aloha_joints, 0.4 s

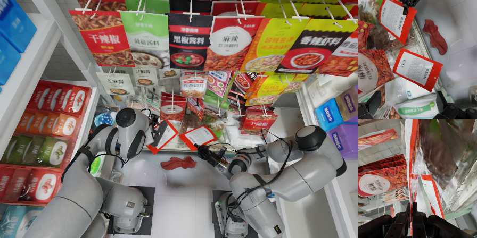R joints -59 61 29 -154 101 119 -105, 342 -83 156, 62 78 -9, -29 13 -95, 5. L joints -16 -51 -4 -170 -6 136 100, 327 162 411, 27 -12 -95, -87 40 -30, 90. Camera -37 23 1277, 45 1 -89, 4 -100 1
[-0.275, -0.896, -0.075, -2.971, -0.111, 2.379, 1.741, 1.00, -1.034, 1.068, 0.506, -2.681, 1.766, 2.070, -1.840, 0.06]

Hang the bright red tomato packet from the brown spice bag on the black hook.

[-0.275, -0.896, -0.075, -2.971, -0.111, 2.379, 1.741, 1.00, -1.194, 0.777, 0.644, -2.884, 1.684, 2.008, -1.306, 0.00]
